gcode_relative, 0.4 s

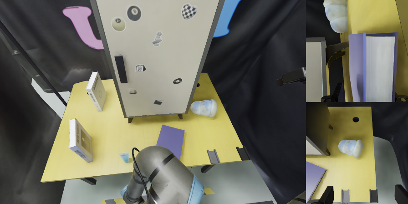R 380 -436 573, 47 0 -88, 1 -100 0, 88. L 322 -45 56, 89 -37 -27, -25 10 -96, 62. Camera 76 49 915, 61 -6 -79, -10 -100 0

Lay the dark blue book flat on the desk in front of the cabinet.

T2 G91 G1 X-16.5 Y6.6 Z-6.1 A3.6 B8.3 C0.2 S72.5
